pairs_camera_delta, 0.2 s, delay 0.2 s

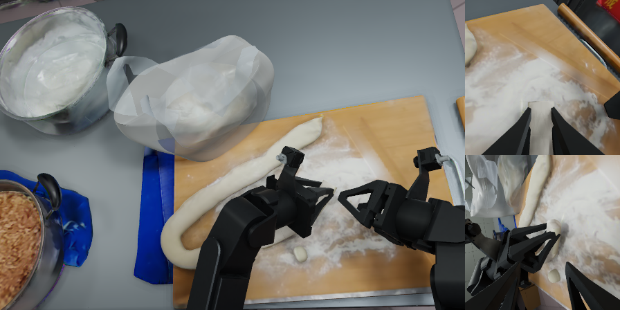R 190 75 638, -57 -13 81, 71 42 57, 49. L 158 62 710, 82 -24 52, 57 41 -72, 19. Camera 747, -27 -37 -89

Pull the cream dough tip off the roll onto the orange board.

R: position x=+8 y=-6 z=-1 rotation rx=-0.9 ry=-1.3 rz=+2.1 grip=+1 | L: position x=+6 y=+5 z=+7 rotation rx=+1.2 ry=-5.6 rz=+2.1 grip=-2
